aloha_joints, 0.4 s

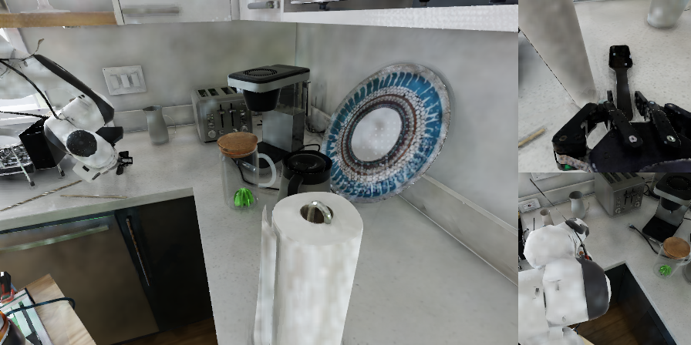R joints 36 14 7 -126 134 164 39, 476 429 26, 42 68 -61, 81 -58 -9, 40. Camera 145 -569 514, 65 56 -51, 64 -76 -2
[0.623, 0.241, 0.117, -2.201, 2.347, 2.864, 0.675, 0.45]

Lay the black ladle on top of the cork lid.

[0.639, 0.280, 0.106, -2.160, 2.369, 2.876, 0.631, 0.45]
